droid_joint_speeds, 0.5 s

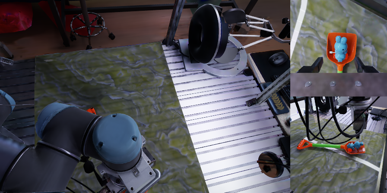R joints -32 -85 99 -110 -94 33, 511 -212 126, 5 -11 -99, -91 -42 0, 65. Camera 489 -274 819, 16 43 -89, 97 -21 7

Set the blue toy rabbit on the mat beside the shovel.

[-0.01, 0.03, 0.07, -0.10, 0.01, 0.00, 0.40]
